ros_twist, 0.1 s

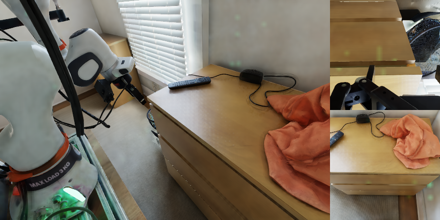R 348 197 34, 36 0 -93, 4 100 1, 88. Camera 123 -396 432, 40 68 -61, 79 -60 -16

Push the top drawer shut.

twist: {linear: {x: 0.000, y: 0.000, z: 0.000}, angular: {x: 0.00, y: 0.00, z: 0.00}}
gripper: {position: 0.088}
